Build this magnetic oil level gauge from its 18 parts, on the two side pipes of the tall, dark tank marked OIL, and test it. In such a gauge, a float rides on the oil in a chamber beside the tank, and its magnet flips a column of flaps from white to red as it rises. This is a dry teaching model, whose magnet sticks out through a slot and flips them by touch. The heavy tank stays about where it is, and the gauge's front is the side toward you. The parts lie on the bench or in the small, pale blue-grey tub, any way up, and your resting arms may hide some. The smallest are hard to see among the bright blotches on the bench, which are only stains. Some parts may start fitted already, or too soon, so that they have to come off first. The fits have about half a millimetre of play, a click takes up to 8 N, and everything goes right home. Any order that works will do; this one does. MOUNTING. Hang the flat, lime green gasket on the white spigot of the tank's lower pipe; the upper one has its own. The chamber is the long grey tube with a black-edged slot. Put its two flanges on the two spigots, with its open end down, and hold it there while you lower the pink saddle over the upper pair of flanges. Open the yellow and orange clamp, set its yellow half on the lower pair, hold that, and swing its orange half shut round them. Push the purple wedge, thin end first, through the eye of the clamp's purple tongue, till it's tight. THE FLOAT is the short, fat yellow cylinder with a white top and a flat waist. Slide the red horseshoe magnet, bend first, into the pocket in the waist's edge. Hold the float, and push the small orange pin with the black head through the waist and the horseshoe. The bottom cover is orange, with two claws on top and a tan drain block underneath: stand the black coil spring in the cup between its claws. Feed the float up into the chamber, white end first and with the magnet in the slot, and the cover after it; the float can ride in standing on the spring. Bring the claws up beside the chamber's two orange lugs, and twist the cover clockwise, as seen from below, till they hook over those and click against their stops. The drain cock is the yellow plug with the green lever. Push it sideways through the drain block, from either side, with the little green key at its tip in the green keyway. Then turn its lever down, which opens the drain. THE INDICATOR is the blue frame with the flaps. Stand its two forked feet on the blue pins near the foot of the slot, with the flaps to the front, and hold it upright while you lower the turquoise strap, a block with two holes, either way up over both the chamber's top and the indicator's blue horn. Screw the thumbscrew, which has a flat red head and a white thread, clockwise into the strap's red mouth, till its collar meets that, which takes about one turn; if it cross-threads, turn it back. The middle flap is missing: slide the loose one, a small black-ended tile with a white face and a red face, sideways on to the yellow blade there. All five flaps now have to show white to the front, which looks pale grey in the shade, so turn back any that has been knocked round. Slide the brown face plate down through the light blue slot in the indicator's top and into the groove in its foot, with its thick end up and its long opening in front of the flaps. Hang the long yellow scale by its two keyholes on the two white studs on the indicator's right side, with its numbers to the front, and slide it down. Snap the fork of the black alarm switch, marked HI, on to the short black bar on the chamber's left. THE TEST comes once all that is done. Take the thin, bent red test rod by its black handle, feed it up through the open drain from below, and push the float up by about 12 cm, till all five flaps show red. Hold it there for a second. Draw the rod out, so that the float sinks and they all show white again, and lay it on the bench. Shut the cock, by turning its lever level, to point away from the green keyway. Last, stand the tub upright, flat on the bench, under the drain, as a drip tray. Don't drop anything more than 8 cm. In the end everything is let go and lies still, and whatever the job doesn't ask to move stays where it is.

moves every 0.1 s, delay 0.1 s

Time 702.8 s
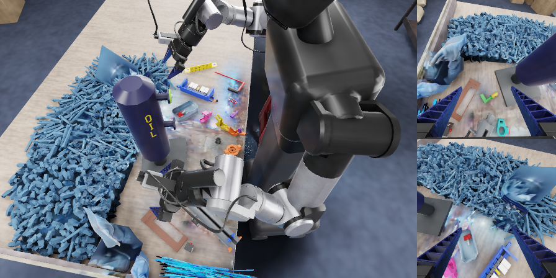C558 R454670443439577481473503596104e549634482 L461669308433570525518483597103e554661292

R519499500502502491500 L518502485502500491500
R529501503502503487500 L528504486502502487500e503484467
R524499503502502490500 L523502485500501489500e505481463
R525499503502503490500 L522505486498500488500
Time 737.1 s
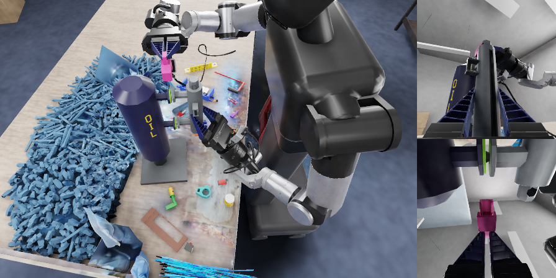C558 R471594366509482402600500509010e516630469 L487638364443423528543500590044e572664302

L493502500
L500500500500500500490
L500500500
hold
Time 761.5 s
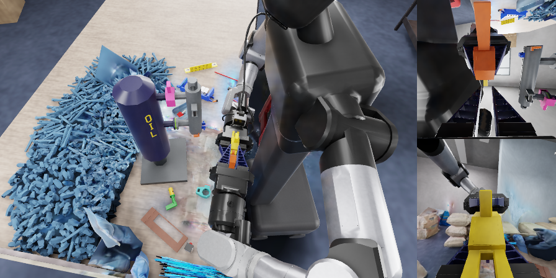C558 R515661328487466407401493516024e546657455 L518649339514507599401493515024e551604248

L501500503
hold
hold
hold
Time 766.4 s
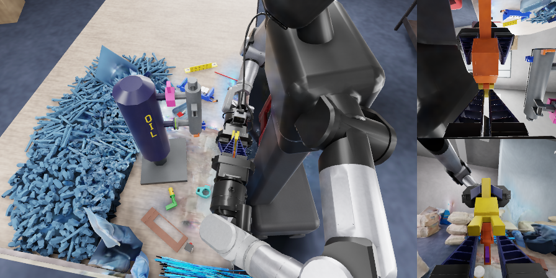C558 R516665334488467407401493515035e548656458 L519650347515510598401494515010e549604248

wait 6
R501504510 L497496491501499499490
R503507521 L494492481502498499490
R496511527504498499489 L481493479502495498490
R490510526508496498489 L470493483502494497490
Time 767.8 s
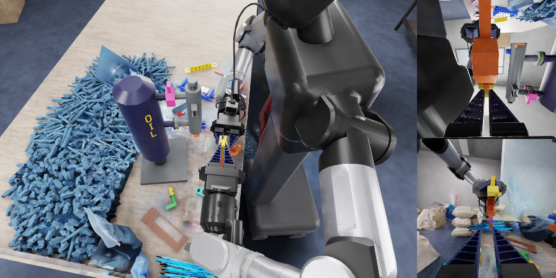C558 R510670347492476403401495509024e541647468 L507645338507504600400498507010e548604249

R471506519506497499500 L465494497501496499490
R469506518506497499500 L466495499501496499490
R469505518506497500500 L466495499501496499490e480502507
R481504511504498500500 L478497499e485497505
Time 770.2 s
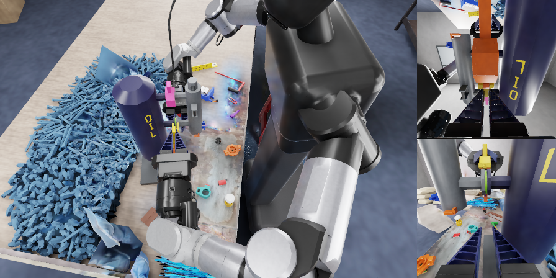C558 R470675368509508401400500491024e510626465 L473640346491502600400501491010e529605257

hold
R502501500
R502501500
hold
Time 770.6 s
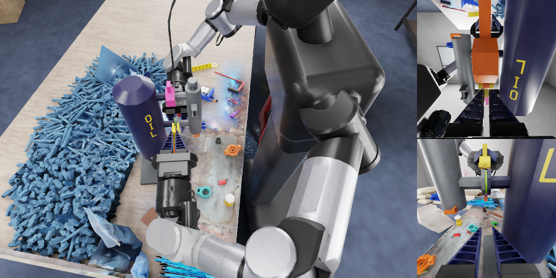C558 R471675368509508401400500491024e510626465 L473640346491502600400501491010e528605257

hold
hold
L499499510
L498499519
L498499525500500501490
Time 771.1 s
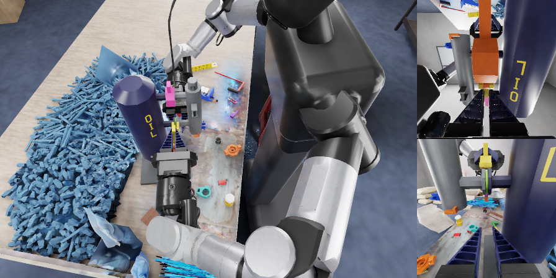C558 R471676368509508401400500491024e510626465 L473641349491502600400501491010e528605257

L497499524
L499498515
L499498512e493495504
L498499513e492494505
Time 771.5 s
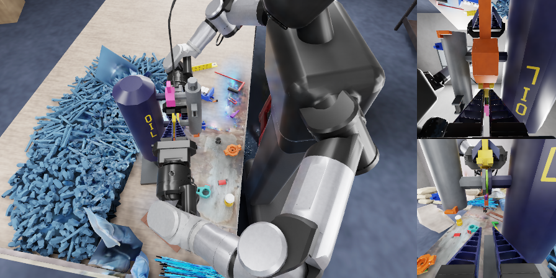C558 R471676368509508401400500491024e510626465 L471640357491502600400500491010e525606259

L500500515499500500490
L500501509
L500502507
L499504506
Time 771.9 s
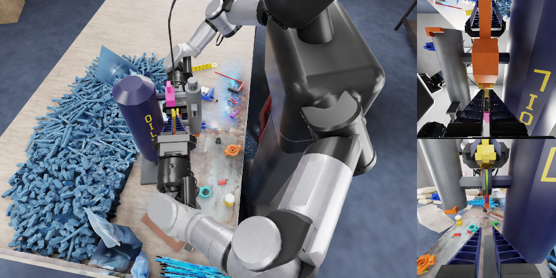C558 R471676368509508401400500491024e510626465 L472640361491503600400500491010e523605261

L499505506
L498505504
L498505504
L498505504
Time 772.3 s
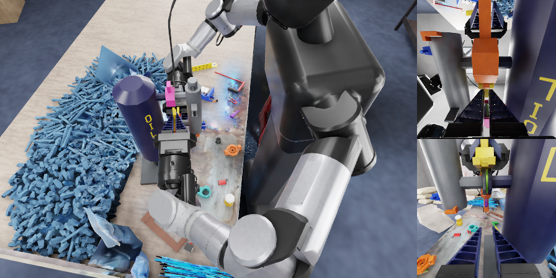C558 R471676368509508401400500491024e510626465 L472642363491503600400500491010e522606262

L498504503
L498503501e496497502
L498502500e497496502
hold
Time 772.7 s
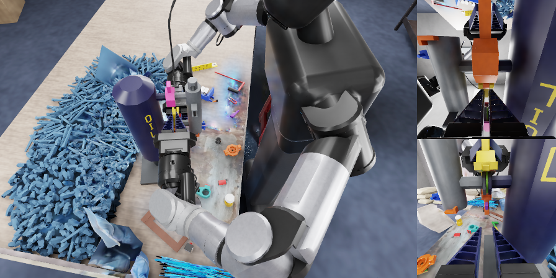C558 R471676368509508401400500491024e510626465 L471643364491503600400500491010e521606262

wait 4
L500501499499500500490
hold
hold
hold
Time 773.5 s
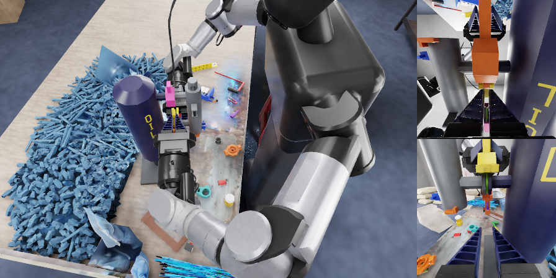C558 R471676368509508401400500491024e510626465 L471643364491504599400499491010e520606263

L500502500
L500505500
L500505500
L500506499
L500506499
L500505499
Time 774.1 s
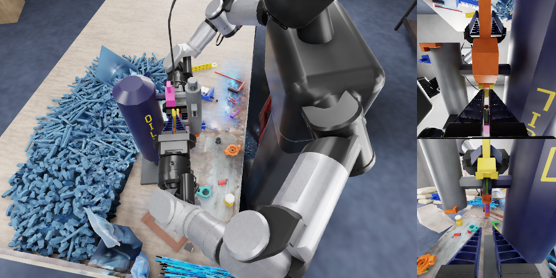C558 R471676368509508401400500491024e510626465 L471645364491504599400500491010e520607263

L500505499
L500506500
L500505500
L500505499
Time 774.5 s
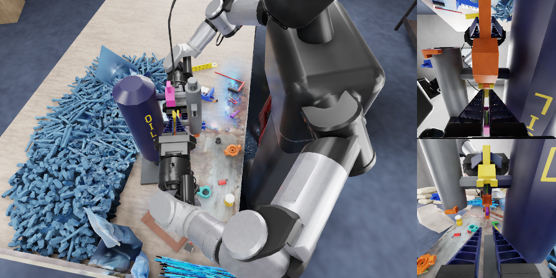C558 R471676368509508401400500491024e510626465 L471646364491503600400500491010e520608263

L500507499498500500490
L500500500500500500490
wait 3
R500501490
R500502482
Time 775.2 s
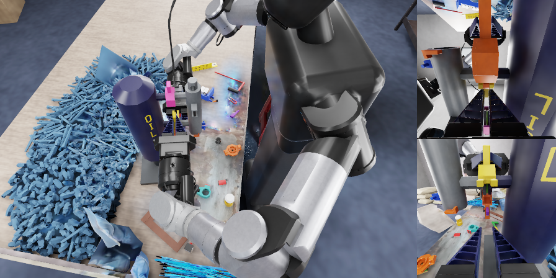C558 R471676367509509401400500491024e510626465 L471646364491503600400500491010e520608264

R501500480501500500500
R500500487
R501500490
R501501490
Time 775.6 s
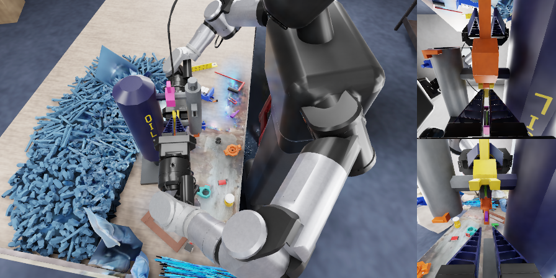C558 R471676361509510401400500491024e509627463 L471646364491503600400500491010e520608264

R501500490
R501500492
R501500493
R500500493
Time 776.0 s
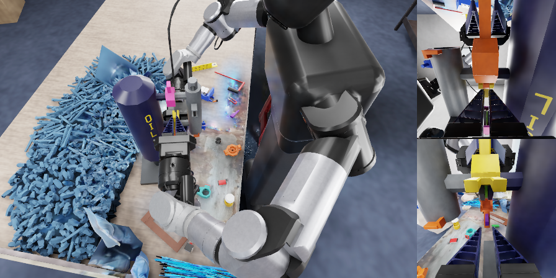C558 R472677358509510401400500491024e509627462 L471646364491503600400500491010e520608264

R500500492
R500500493
R500500496500500500495
R500500498500500500495
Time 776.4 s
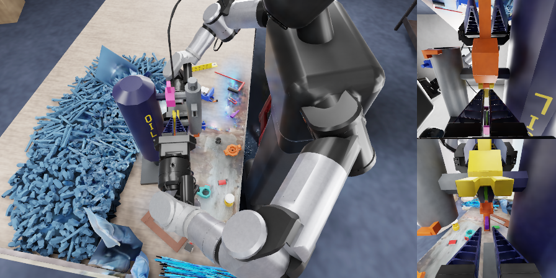C558 R472677356509510401400501491023e508628461 L471646364491503600400500491010e520608264

R500500499500500500490
R500500499500500500490
R500500499500500500492
R500500499500500500494
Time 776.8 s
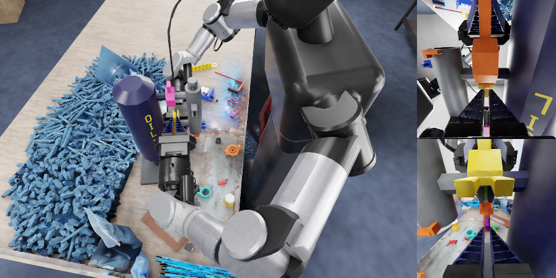C558 R472677356509510401400501491012e508628461 L471646364491503600400500491010e520608264

R500499499500500500495
R500499499500500500495
R500499500499500500505
hold
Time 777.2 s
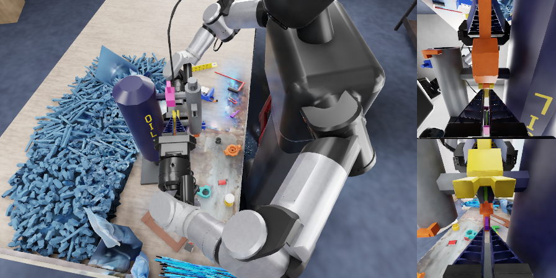C558 R472677356509510401400501491012e508628461 L471646364491503600400500491010e520608264

hold
hold
hold
R499498510
R498496520501500500500
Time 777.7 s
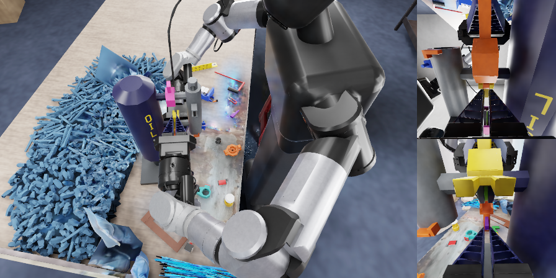C558 R472677356509509401400501491012e508628461 L471646364491503600400500491010e520608264

R498492524
R498490523502500501500
R498487521
R498485520
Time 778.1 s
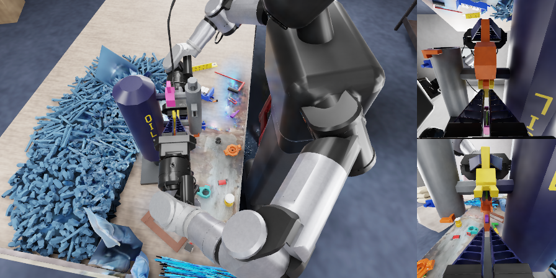C558 R471673366509511401400500491012e510623467 L471646364491503600400500491010e520608264

R498483518501500500500
R498481516
R499479513502500500500
R499478511
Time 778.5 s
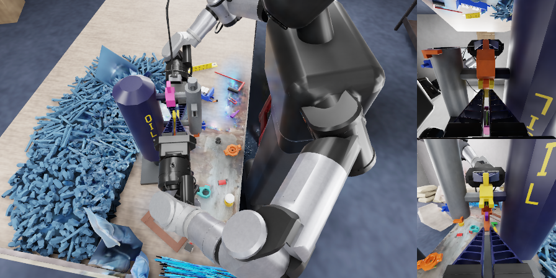C558 R470666373509512401400501491012e511617472 L471646364491503600400500491010e520608264

R499476508
R499476506501500501500
R499485503
R500495500
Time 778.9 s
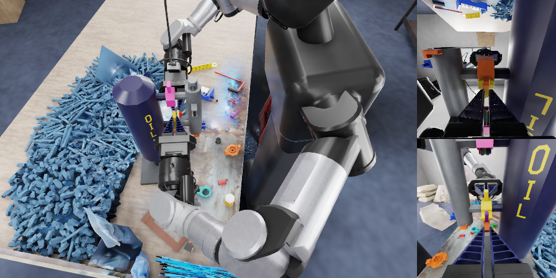C558 R470658376509514401400500491012e513610476 L471646364491503600400500491010e520608264

hold
hold
R499497500
R499495500
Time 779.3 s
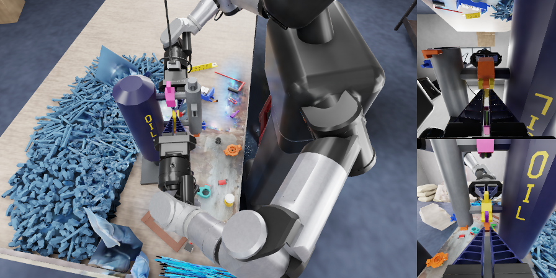C558 R470657376509514401400500491012e513609476 L471646364491503600400500491010e520608264

R500493500
R500493499
R499492499
R499492499
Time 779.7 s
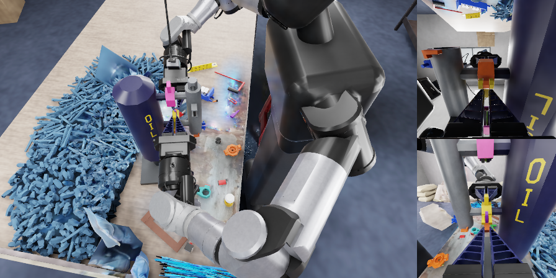C558 R470655376509515401400500491012e513608477 L471646364491503600400500491010e520608264

R500491499
R500500500
R500500500500500500500
hold
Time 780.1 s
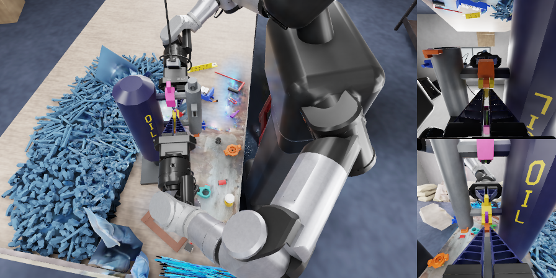C558 R470655376508515402400500491012e513608477 L471646364491503600400500491010e520608263

hold
hold
hold
R500499500500500500514
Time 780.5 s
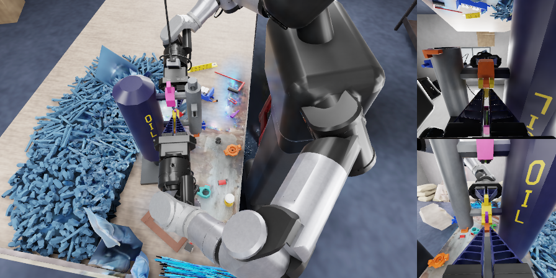C558 R470655376508515402400500492012e513607477 L471646364491503600400500491010e520608263

R500500500500500500511
R499501501500500500507
hold
hold
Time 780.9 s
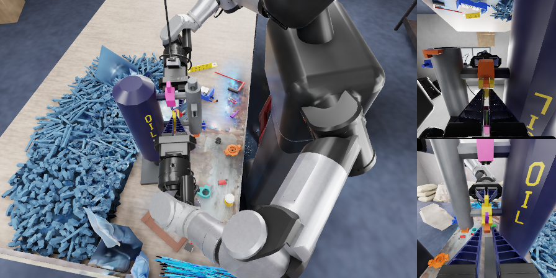C558 R470654376509515402400500491023e513607477 L471646364491503600400500491010e520608264

hold
L500501500500500500514
L500501500500500500509
L500500500500500500507
hold
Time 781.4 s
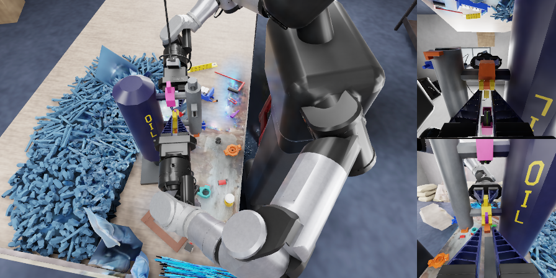C558 R470655376509515402400500491023e514607477 L471647364491503600400500491019e520608263

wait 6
R499498508500501498500 L501499489
R497496517500502497500 L502498478
R492497513501507492500 L503503472496502505500
R489497504500511486500 L505506474492506509500
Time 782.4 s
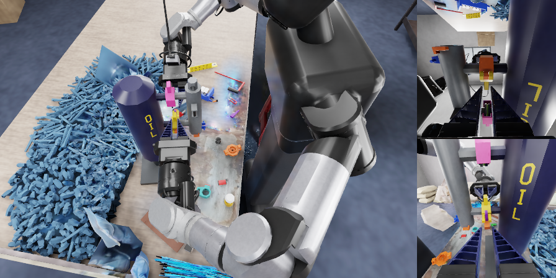C558 R469654380506515401400504494023e515606478 L472646358492504600400498492019e522607262

R492498500500511484506 L507507474491507513500
R493500501500511484506 L510509474491507513500
R494500501500511484500 L513512474490507513500
R495501501500511484500 L515512475491507514500
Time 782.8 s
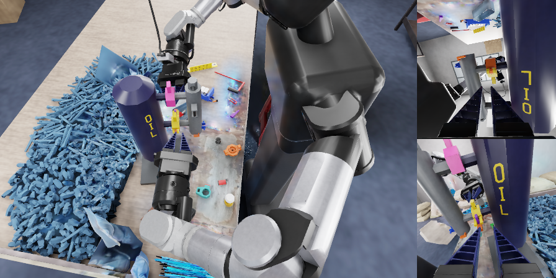C558 R464653380492515401405530512028e517604481 L477650346502518598403477506019e524601259

R496502502500511484500 L516513477491508514500
R497503502500510484500 L516514479490508514500
R498504503500510484500 L514512483491507514500
R498503503500511484500 L514511486491508513500
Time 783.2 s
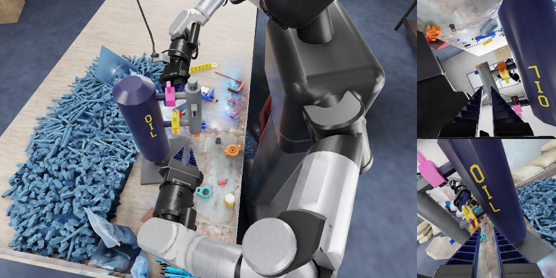C558 R462654381480518404418551526028e520601483 L483655337507532594411459521019e527597257

R499504503499511484500 L510508491491508513500
R500505503499510484500 L506505494491508514500
R501507504500510484500 L504502498495505508500
R501507504500510484500
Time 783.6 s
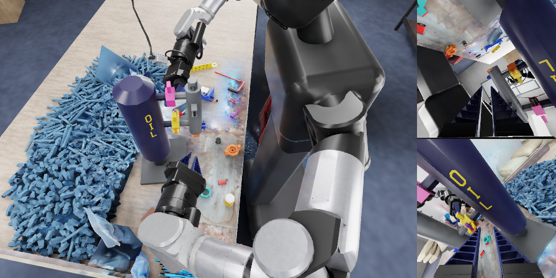C558 R461656382470523407437568537028e522599484 L486657334510544589421449534019e529593256

R503508504500510484500
R503508504500510484500
R504508504500511484500
R504509505500511484500
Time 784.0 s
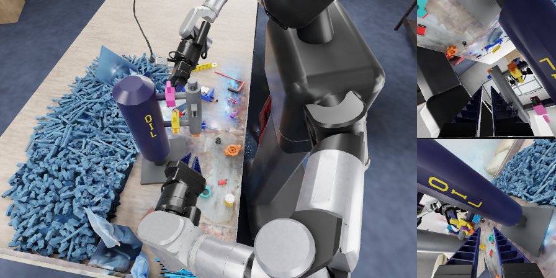C558 R462658384464530412458579544028e524596486 L486657335510544589421449534019e529592256

R506510505499510483500
R506511505500510484500
R507512506500511484500
R508511506500511484500
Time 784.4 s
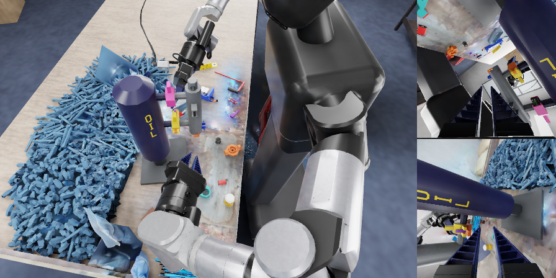C558 R464663386458540419489587549028e526594487 L486657335510544589421449534019e529593256

R508512506500511484500
R509512505501511485500
R510514506501511484500
R510513505500511484500
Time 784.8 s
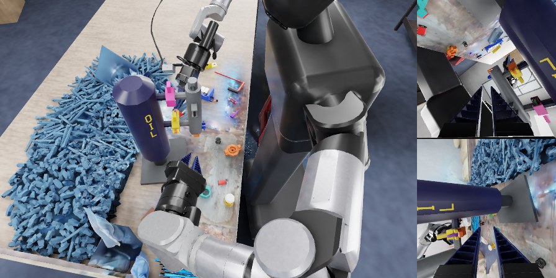C558 R468669388456551426517586549028e527594487 L486657335510544589421449534019e529593256

R511514506501511485500
R512514506501511485500
R512514506501512485500
R512514506502512485500
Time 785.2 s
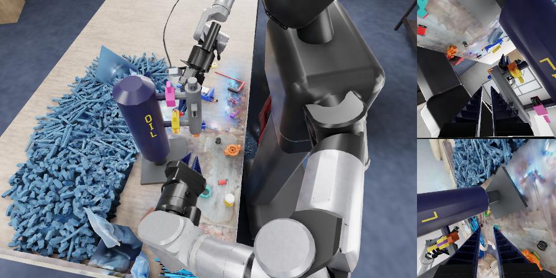C558 R472674391456560434540579546028e528595488 L486657335510544589421449534019e529593256

R514515505502511485500
R514515505502511485500
R515515506502512485500
R516515505502512486500
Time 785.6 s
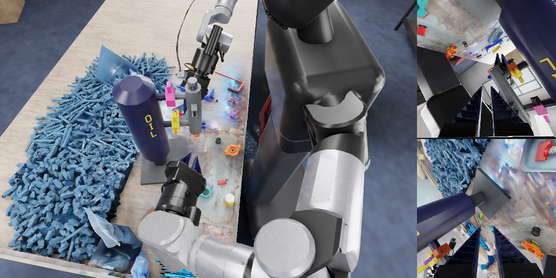C558 R477681394460572443564566539028e529597488 L486657335510544589421449534019e529593256

R517516505503512486500
R517516506504512486500
R517515506504512486500
R517515506504512486500
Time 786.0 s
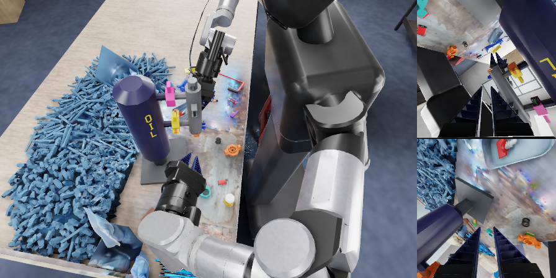C558 R484688397467583455584547526028e527601487 L486657335510544589421449534019e529593256

R518515506504513487500
R518515506505513487500
R520516506506512487500
R518515506506512487500
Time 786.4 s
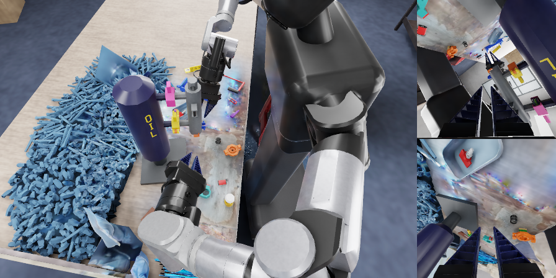C558 R492695400477592468595528512028e525605485 L486657335510544589421449534019e529593256

R519514506506513488500
R518514507507513489500
R520514507508512488500
R520514508509513488500
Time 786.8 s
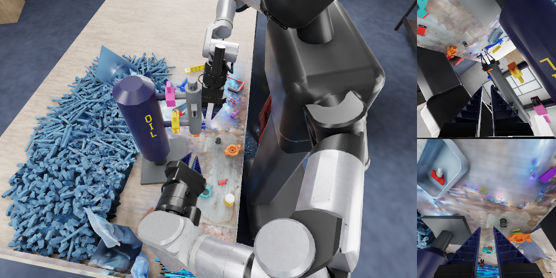C558 R500701403489598481599510495028e521611482 L486657335510544589421449535019e529593256

R518512509509513489500
R519512509509512490500
R518511509510512490500
R520511509511512490500
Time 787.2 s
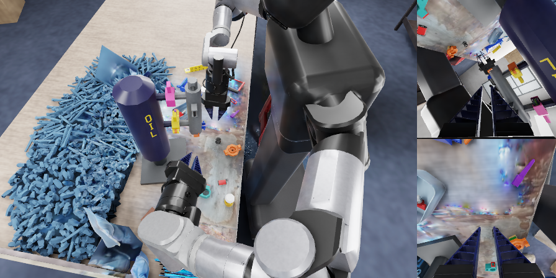C558 R508706406502600495597497476028e517618476 L487657335510544589421449535019e529593256

R517509510512512491500e492520484
R518508510513512491500e493520483
R517507509513512492500
R515505509513510493500
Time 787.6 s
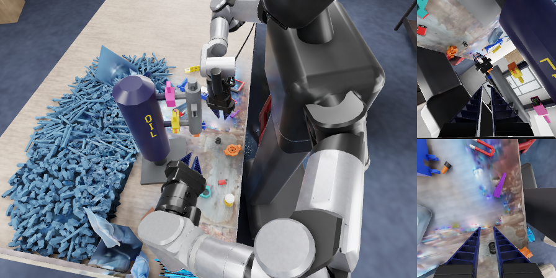C558 R514709410514599510591491460028e514624471 L487657335510544589421449535019e529593256

R509503507508506496500
R507502506507505497500
R509501508509506497500
R508501506509506497500e487497486
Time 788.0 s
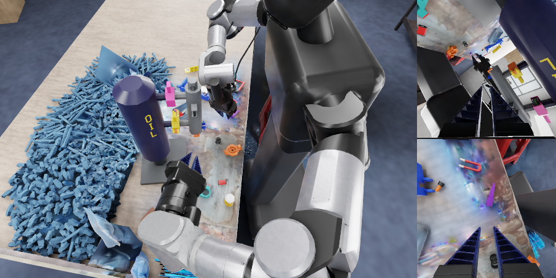C558 R519710413522595522585492448028e511627465 L487657335510544589421449535019e529593256

R505501505506504498500e487492490
R502500505506502499500
R505499505507503498500
R505499505507504498500
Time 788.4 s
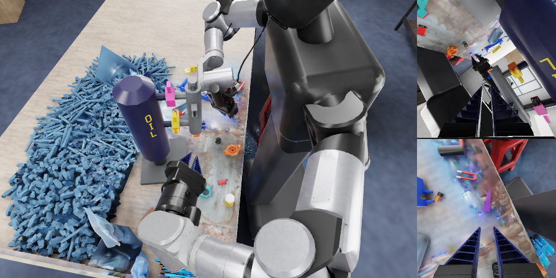C558 R521710414526592529582494443028e507626461 L487657335510544589421449535019e529593256

R504500506507504498500e488492489
R504500505507503498500e486489488
R500499504504501500500
R500499502
